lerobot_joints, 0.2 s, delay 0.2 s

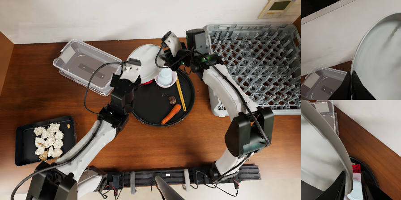R joints 15 106 90 -25 -27 -22, 481 -46 241, 53 61 -59, 75 -66 1, 23. L joints -29 79 48 21 -30 16, 410 107 288, 98 0 -17, -6 -94 -34, 3. Camera 26 34 897, 36 -2 -93, -5 -100 0
{"right_j1.pos": 14.6, "right_j2.pos": 106.5, "right_j3.pos": 89.5, "right_j4.pos": -24.6, "right_j5.pos": -27.2, "right_j6.pos": -22.3, "right_grip.pos": 24, "left_j1.pos": -29.5, "left_j2.pos": 78.8, "left_j3.pos": 47.5, "left_j4.pos": 20.7, "left_j5.pos": -30.4, "left_j6.pos": 15.9, "left_grip.pos": 3}

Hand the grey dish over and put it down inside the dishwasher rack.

{"right_j1.pos": 16.0, "right_j2.pos": 109.1, "right_j3.pos": 91.5, "right_j4.pos": -23.1, "right_j5.pos": -25.4, "right_j6.pos": -20.5, "right_grip.pos": 23, "left_j1.pos": -29.2, "left_j2.pos": 78.8, "left_j3.pos": 47.3, "left_j4.pos": 20.9, "left_j5.pos": -30.2, "left_j6.pos": 16.4, "left_grip.pos": 0}
